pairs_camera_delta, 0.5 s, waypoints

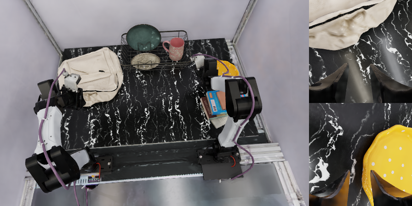R 293 -162 1081, 3 -39 92, 82 -51 -25, 32. L -358 -10 909, 22 -27 94, 96 24 -16, 33. Camera 932, -2 -48 -88

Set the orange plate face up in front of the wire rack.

R: position x=+3 y=-11 z=-6 rotation rx=+2.8 ry=+2.0 rz=+1.0 grip=-1 | L: position x=+0 y=+0 z=+0 rotation rx=+0.0 ry=+0.0 rz=+0.0
